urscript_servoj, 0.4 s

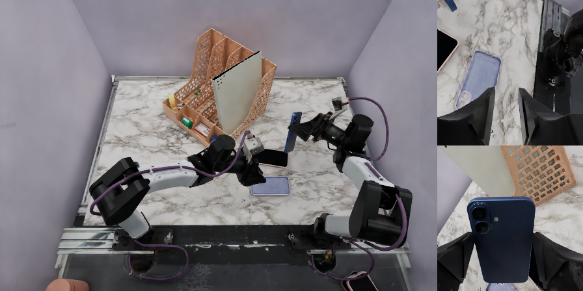R joints -14 75 35 28 -58 26, 346 -231 206, 70 70 -12, 51 -61 -60, 71. L joints -54 91 47 23 31 -13, 179 -99 157, 6 -95 -31, -91 -18 38, 29. Camera -168 52 958, 50 -1 -87, 0 -100 1
servoj([-0.2404, 1.3121, 0.6070, 0.4913, -1.0158, 0.4594]) # right
rq_move(40) # right
servoj([-0.9489, 1.5853, 0.8248, 0.3975, 0.5343, -0.2188]) # left
rq_move(169) # left

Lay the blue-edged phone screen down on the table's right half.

servoj([-0.3500, 1.2971, 0.6978, 0.0103, -0.9621, 0.0026]) # right
rq_move(81) # right
servoj([-1.0433, 1.7259, 1.0027, 0.1486, 0.4179, 0.0218]) # left
rq_move(172) # left
